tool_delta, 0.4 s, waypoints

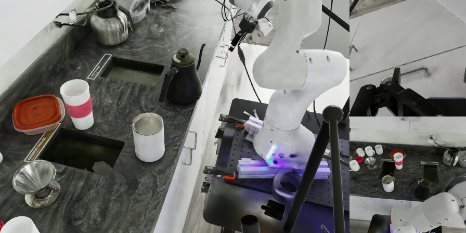R 290 898 1384, -35 94 4, -50 -15 -85, 88. Camera 830, 0 70 71, 100 0 0

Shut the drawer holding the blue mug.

done
